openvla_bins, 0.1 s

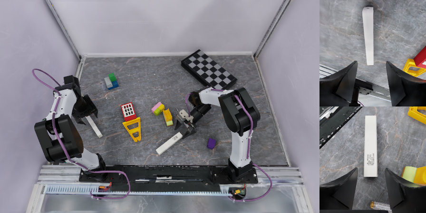R 99 131 962, -70 70 14, -61 -68 40, 54. L -347 59 960, -7 38 92, 81 -53 27, 56. Camera 953, -3 -49 -87

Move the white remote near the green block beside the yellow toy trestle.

128 128 128 128 128 128 165 128 128 128 128 128 128 169
